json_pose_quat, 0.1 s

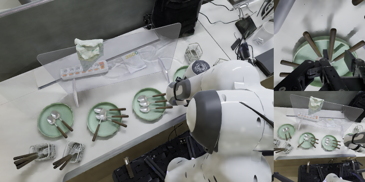R 369 -256 125, 12 -17 -98, 82 57 0, 36. Camera 138 173 1039, 34 -17 -92, -45 -89 0
{"arm": {"position": [0.369, -0.256, 0.125], "rotation": [0.092, 0.462, 0.881, -0.046], "gripper": 0.036}}

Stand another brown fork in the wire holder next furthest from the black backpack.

{"arm": {"position": [0.369, -0.249, 0.080], "rotation": [0.093, 0.463, 0.880, -0.049], "gripper": 0.035}}
